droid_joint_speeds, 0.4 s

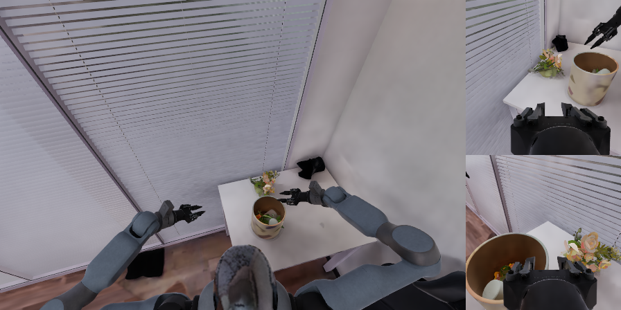R joints -105 -28 50 95 84 2 -38, 532 -233 223, 39 70 -60, 87 -49 0, 42. L joints 123 -2 -95 -124 -75 35 24, 440 180 281, 49 -63 -60, -79 -61 0, 31. Camera -70 13 1240, 67 0 -74, -2 -100 -3

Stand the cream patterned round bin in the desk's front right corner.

[-0.33, -0.18, 0.11, -0.08, 0.08, 0.17, 0.16, 0.59, 0.00, 0.00, 0.00, 0.00, 0.00, 0.00, 0.00, 0.70]
